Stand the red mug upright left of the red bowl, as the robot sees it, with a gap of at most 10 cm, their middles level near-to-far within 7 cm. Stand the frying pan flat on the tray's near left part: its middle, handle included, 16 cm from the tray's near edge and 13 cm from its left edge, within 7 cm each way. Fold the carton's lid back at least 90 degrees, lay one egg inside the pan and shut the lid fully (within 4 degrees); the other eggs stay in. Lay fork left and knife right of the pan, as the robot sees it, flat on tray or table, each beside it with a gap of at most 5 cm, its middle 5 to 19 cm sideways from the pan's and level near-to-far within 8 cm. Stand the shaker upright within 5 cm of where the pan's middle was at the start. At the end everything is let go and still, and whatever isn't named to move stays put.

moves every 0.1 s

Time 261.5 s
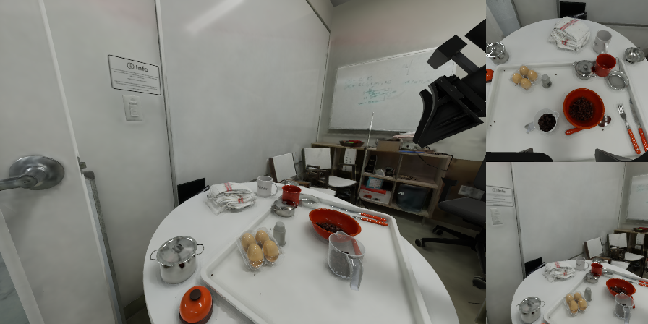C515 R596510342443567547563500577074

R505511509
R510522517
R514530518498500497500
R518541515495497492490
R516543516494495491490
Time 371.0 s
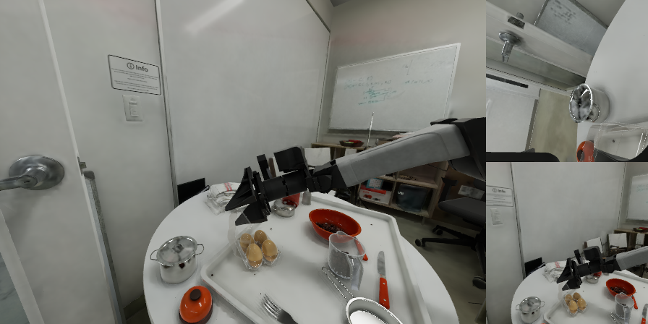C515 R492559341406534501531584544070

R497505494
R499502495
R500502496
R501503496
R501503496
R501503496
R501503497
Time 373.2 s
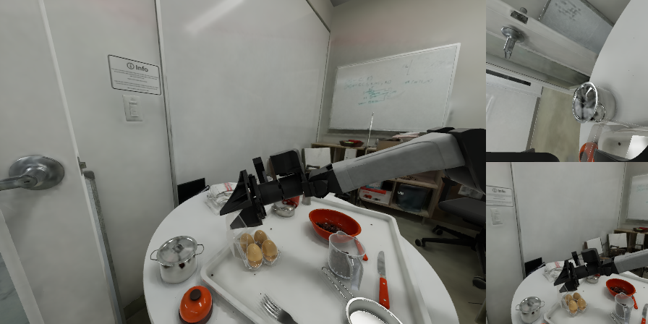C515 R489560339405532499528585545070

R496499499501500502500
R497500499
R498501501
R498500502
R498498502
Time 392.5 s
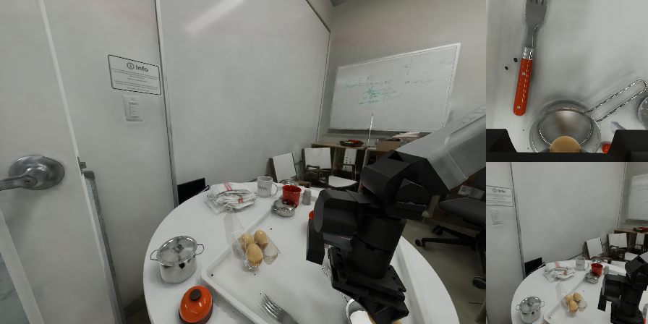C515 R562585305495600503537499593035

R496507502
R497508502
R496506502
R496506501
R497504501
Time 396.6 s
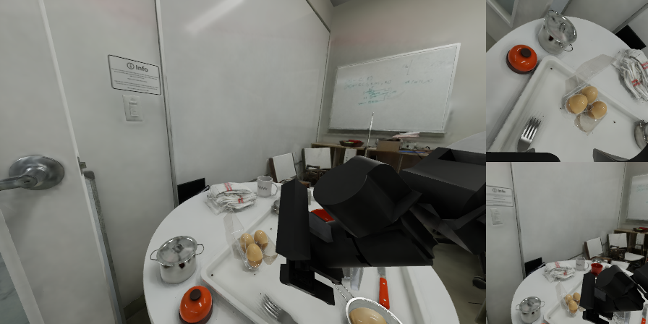C515 R522564316441559555523447582070

R484489514526493505500
R486497512526493502500
R489504512526493499500
R490506510524494498500
R496507507519496496500
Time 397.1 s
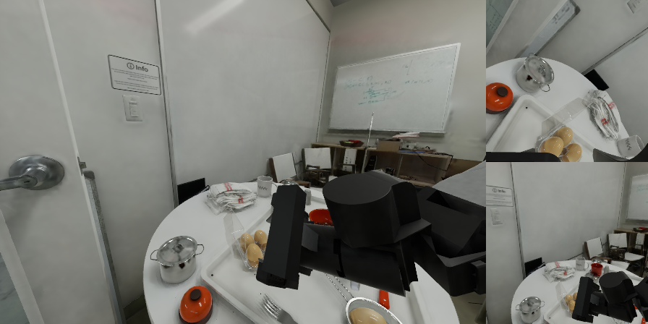C515 R510558321428531562526429565070

R498508508515497495500
R497506508511498497500
R495504509508499499500
R494501507506499500500
R493497508505499501500
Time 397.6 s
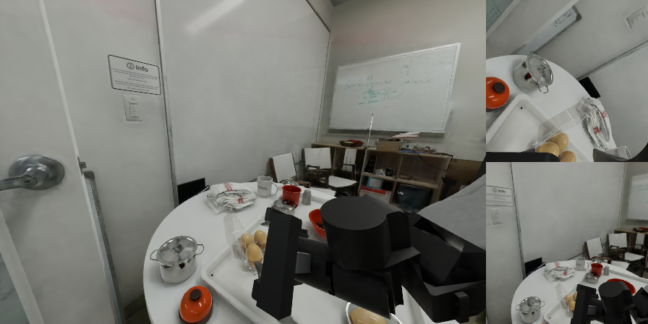C515 R508561322426526562521421557070

R492495509504500502500
R492496511504500502500
R493498511503500502500
R495499509
R497499506
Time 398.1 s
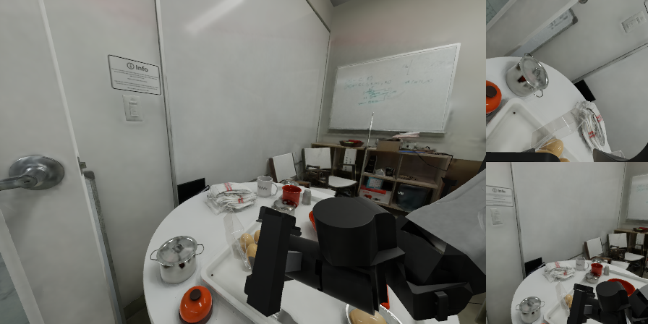C515 R506561325426522563522419554070

R497498504
R498498503
R498498503
R498498503
R499499503
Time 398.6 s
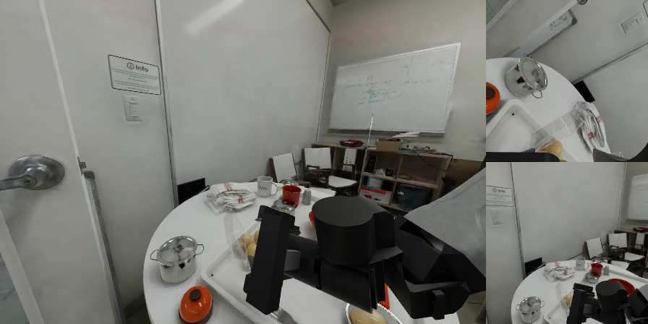C515 R505560325426522563522419554070

R499499502
hold
hold
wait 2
R491502509500501503500
R481503518501503506500
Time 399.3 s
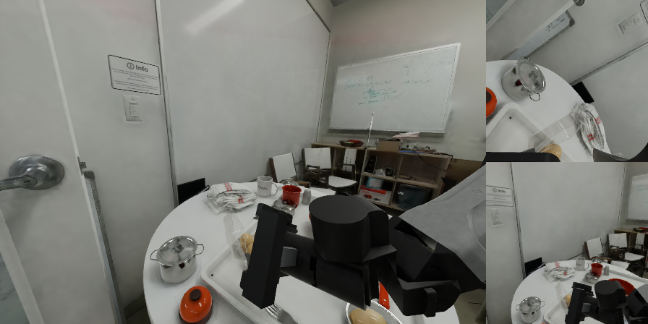C515 R503560327425519564525419554070

R477504525501504508500
R480504526501504507500
R486502519500503506500
R487499514501502506500
R488497510501502506500
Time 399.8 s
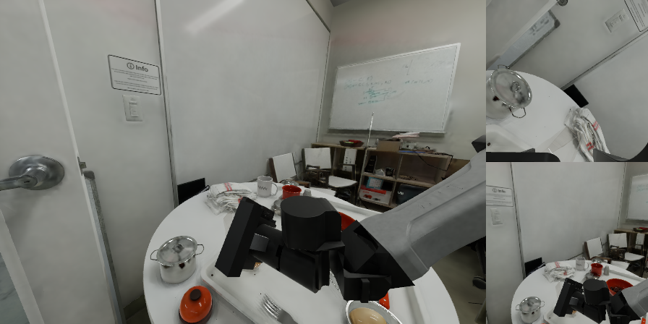C515 R495561336427510568536422551070

R489499509500501505500
R492501509500501504500
R495502508500501503500
R496503507500501503500
R495503505500501503500
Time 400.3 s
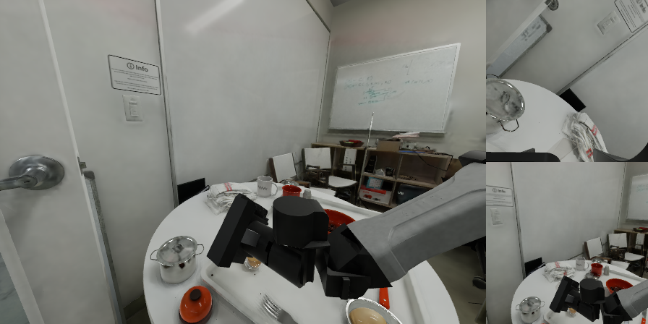C515 R491560339427505569542425550070

R494502505500501504500
R495501506500501504500
R497501505
R500502504
R500502502
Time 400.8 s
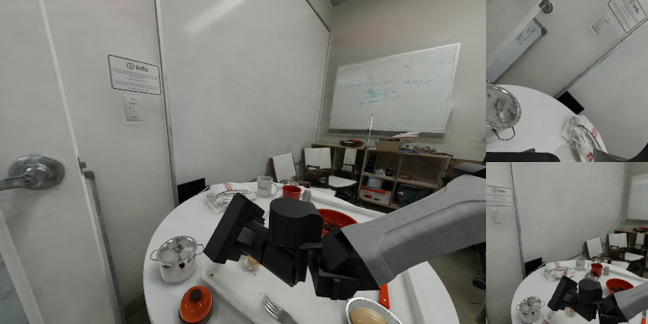C515 R489560341428501569546426549070

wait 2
R501503500
R501503500
R501503500
R501503500
R501503500
R501503500
R501503500
R501503500
R501503500
R501503500
R501503500
R501502500
R501502500
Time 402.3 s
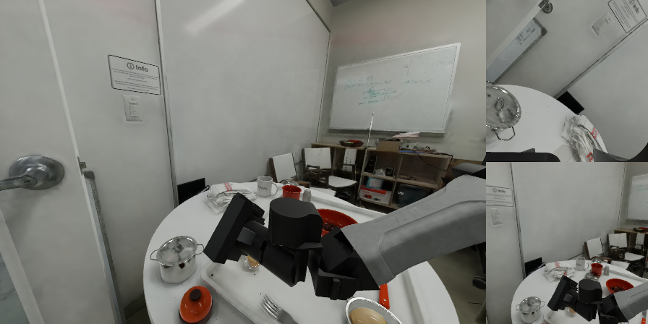C515 R490561341428502569546426549070

hold
hold
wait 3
R499498500
R499498500
R501497502500501500500
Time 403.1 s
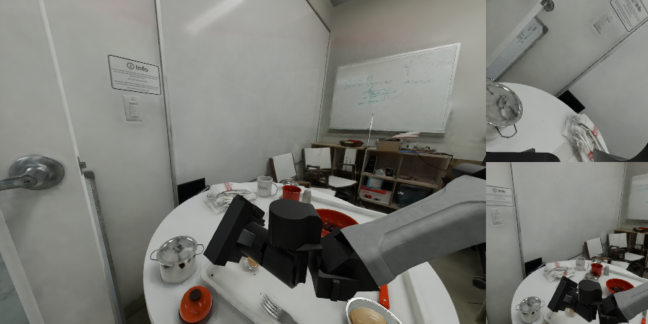C515 R490562341428502569545426550070

R503497503
R504497505500501499500
R505495506
R504485507500501500500
R503478506
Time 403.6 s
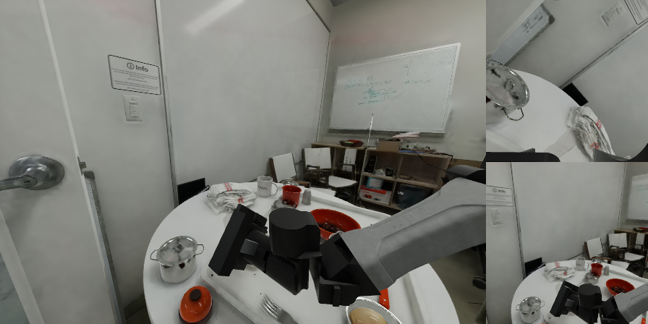C515 R493569342429508570540423550070

R503470506501501502500
R502462506501502503500
R503458508501502504500
R505458508501502503500
R508461510501502502500
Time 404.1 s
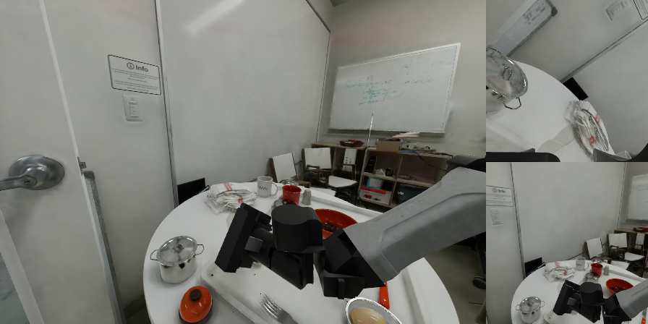C515 R496568344430512571537422550070

R510464511500502501500
R512467511500502501500
R513469511500502500500
R514472510500502500500
R514474510500502500500
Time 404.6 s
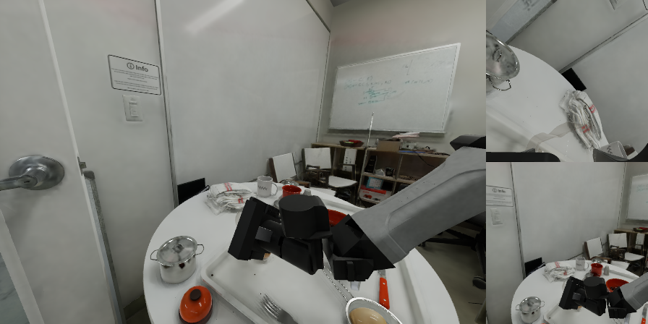C515 R503568348433517572533420550070

R512477509501502500500
R510478508501502501500
R509480508501502501500
R505480506
R504481506
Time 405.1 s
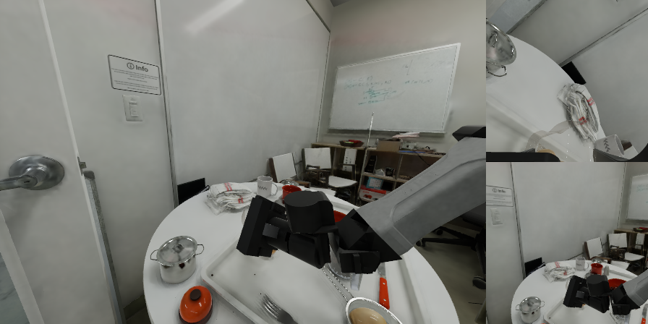C515 R507568350435520573531419550070

R505483506501501502500
R506485506500501501500
R506486507500501500500
R506487507
R504487506
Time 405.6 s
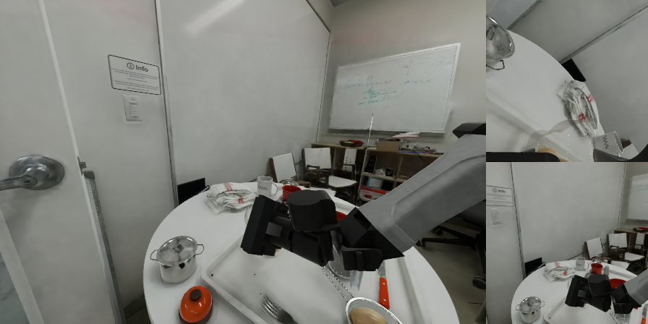C515 R510568351436521574530419550070

R503486505
R501486504
R501486503
R500486503
R500486503
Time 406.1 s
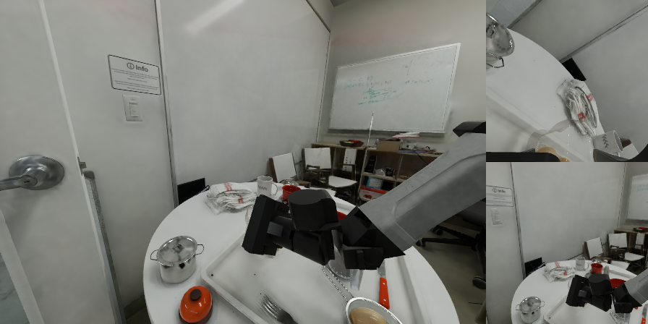C515 R510568351436522574530419550070

R500486503
R499487502
R498488500
R496489499
R496491498
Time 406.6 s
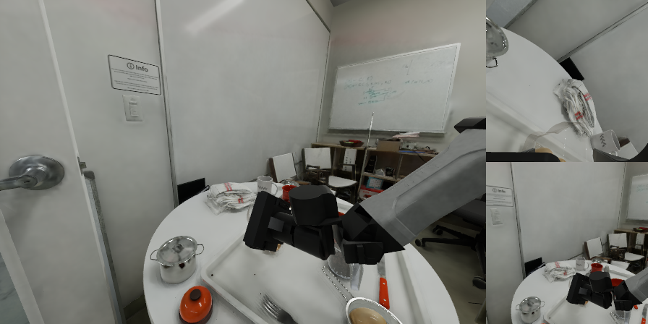C515 R511566353436521574531419550070

R497494498
R498496498
R498497498
R498497498
R498498498
R498498498
R498498499
R498498499
R498498499
R499498500
R499498500
R499498500
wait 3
R498496499501500502500
R496494497502498503500
R495491499502496506500
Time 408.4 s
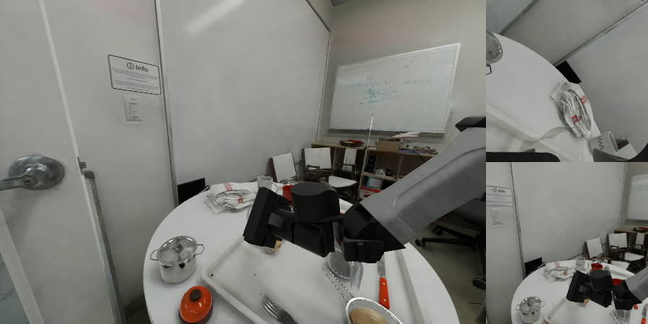C515 R510563353435517574535420549070

R494491500503494507500
R495495503503493505500
R498501503502493503500
R503509507501494500500
R507512510501496498500
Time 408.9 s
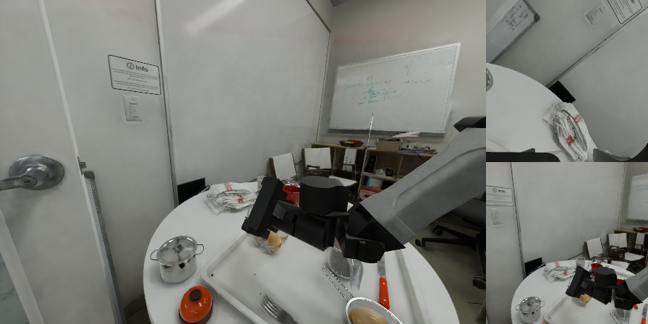C515 R506556353428505569542423548070

R509513510500498496500
R509512509500499496500
R509510507499499496500
R509509507499500496500
R511508508499500497500
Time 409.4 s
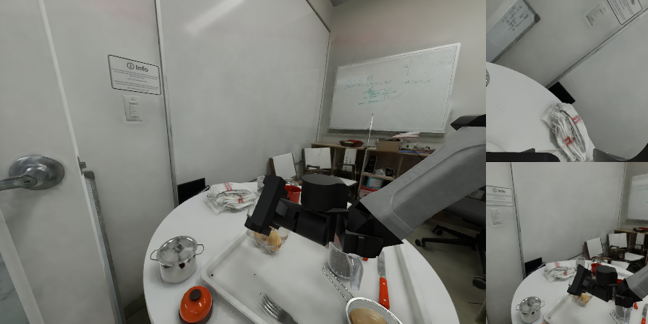C515 R507555355427505568541423549070

R512509509499500497500
R513511510499500496500
R513511511499500496500
R513510511499500496500
R513510511500500497500
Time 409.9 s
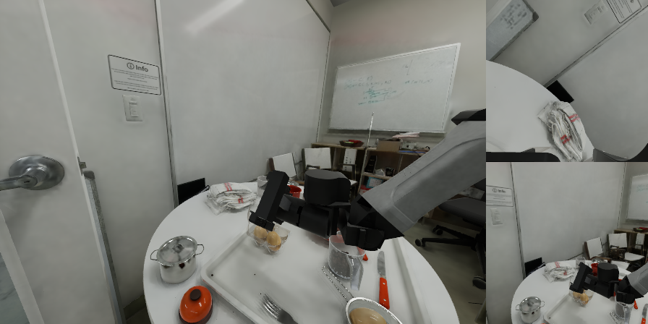C515 R509554357427505568541423549070

R512511510500500497500
R512513510499500496500
R513514509499500495500
R513514509499501496500
R511515508499501496500
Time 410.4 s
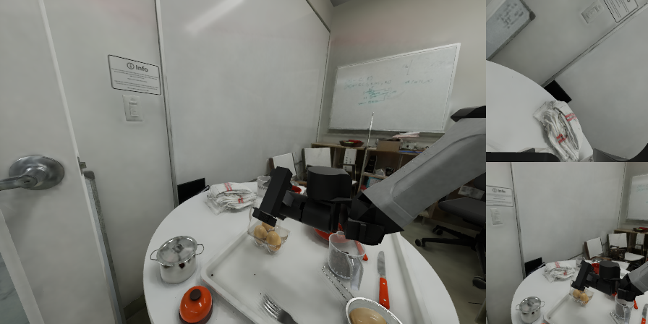C515 R511553360427504568541423548070

R509515505499500496500
R509515504499500496500
R508516503499500496500
R508515504499501496500
R509515504499501496500
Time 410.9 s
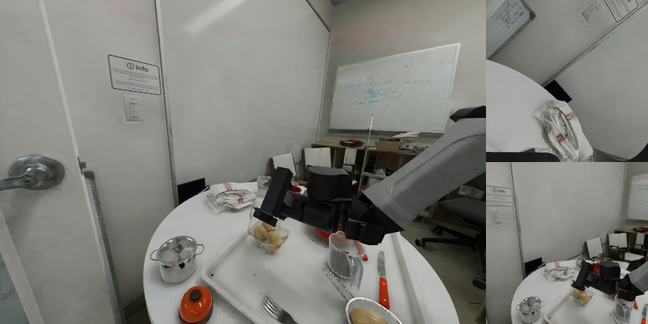C515 R512554360427505568541423548070

R508514504499501496500
R506512503499500497500
R502507501
R500504499
R499503498
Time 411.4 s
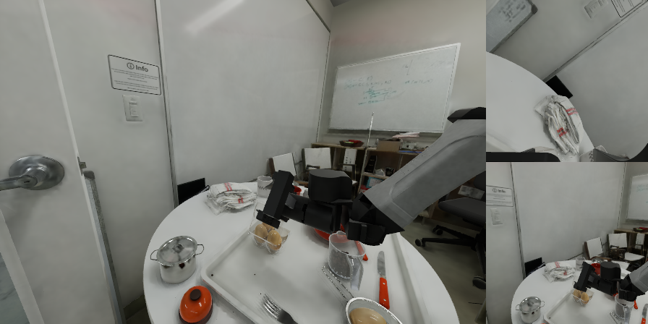C515 R513556362428507569539422549070

R499503498
R499503499
R499503499
R499503499
R500503499
R500503499
R500502499
R500502499
R500502499
R500502499
R500502499
R500502499
R500502499
R500502499
R501503501
R503503503
R506504506
R508504510
R511502515
R513500520
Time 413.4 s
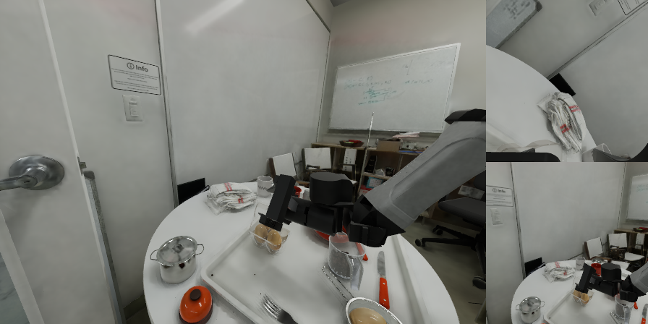C515 R516559363427509568537422550070

R513500520
R511498517
R508497513
R505496509
R505496509
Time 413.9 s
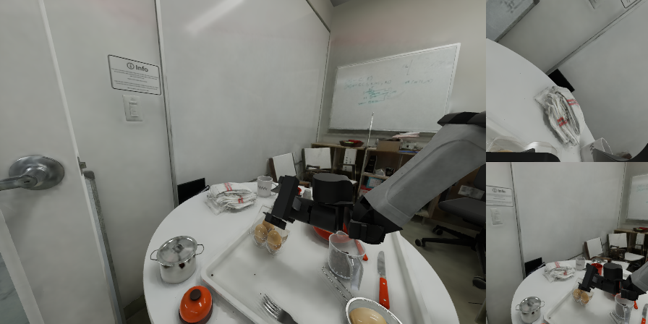C515 R519561367427509568537422550070

R505497510
R506499511
R507500512
R507501510
R505501508
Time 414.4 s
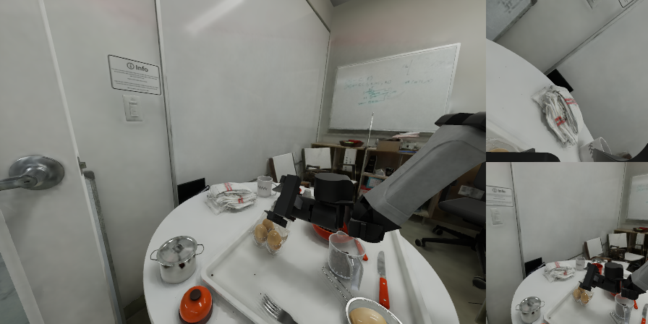C515 R521561370427508568538422550070

R503500505
R502499504
R503500504
R503499505
R503501504
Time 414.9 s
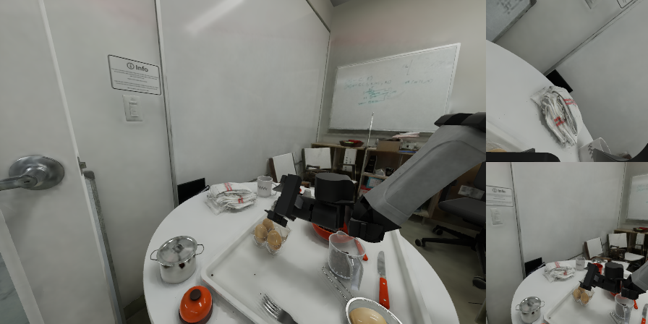C515 R521561370427507568538422550070

R502501504
R501502502
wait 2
R500502500
R500502500
R500502500
R500502500
R500502500
R500502500
R500502500
R500502500
hold
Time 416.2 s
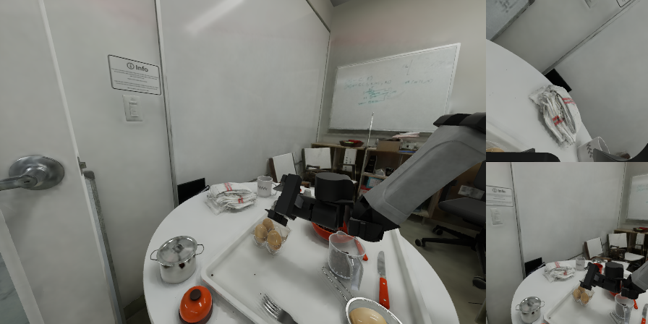C515 R521561371427507568539422549070

hold
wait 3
R501493499
R503488497
R508480492
R512471488
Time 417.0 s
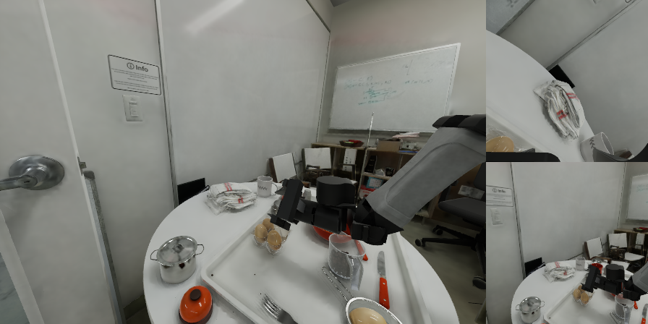C515 R524565370428511568535421551070

R515459483501499501500
R515450480501498502500
R511455484494498503494
R506467488486497503494
R504477492479498504490
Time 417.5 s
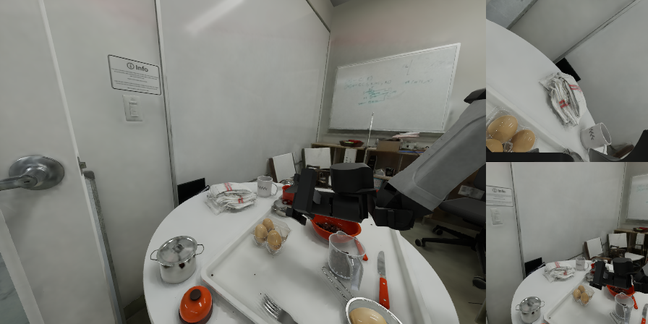C515 R531560365428523566529424558061

R503481492475498506500
R503481497474499508489
R502479499474500509500
R497478498474500509488
R491474497474500510500
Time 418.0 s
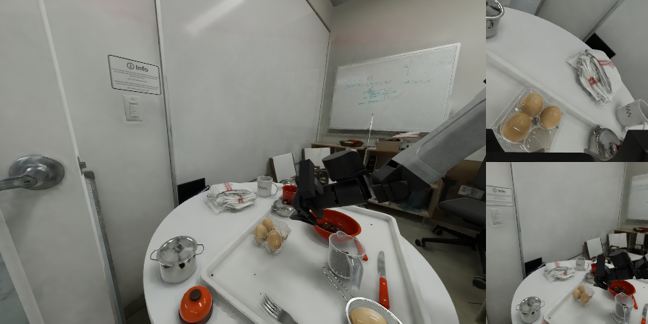C515 R537568364432550553525447581042

R486469497475500512489
R484468498475500512500
R484469498475500511500
R484472498475500510505
R485479496475500508500
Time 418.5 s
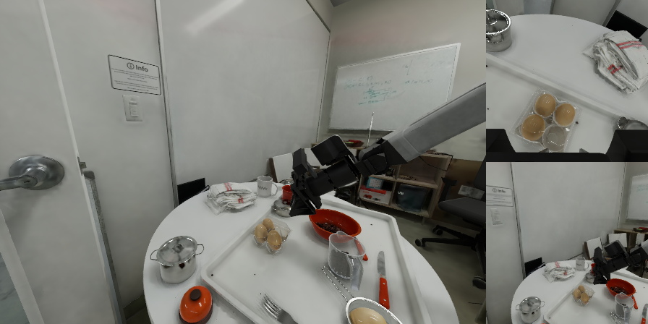C515 R536566364431563535528478594037

R487489495474499506500
R490500494480499505500
R493506494487499504500
R495507493492500503500
R494503494495500502500
